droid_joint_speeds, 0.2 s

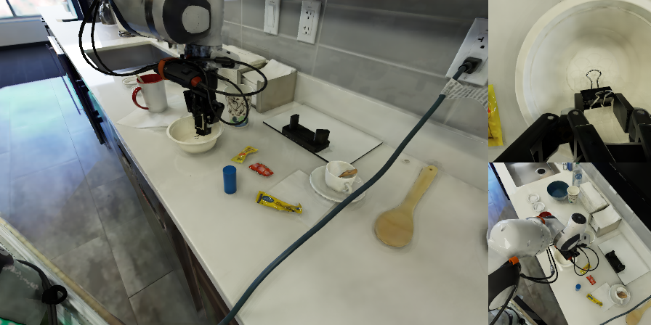R joints -4 15 2 -128 2 137 9, 512 -6 45, -13 4 -99, 20 98 2, 32. Camera 80 -399 393, 66 40 -64, 51 -86 0

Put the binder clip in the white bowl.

[0.00, 0.06, 0.00, 0.00, -0.01, 0.06, 0.00, 1.00]
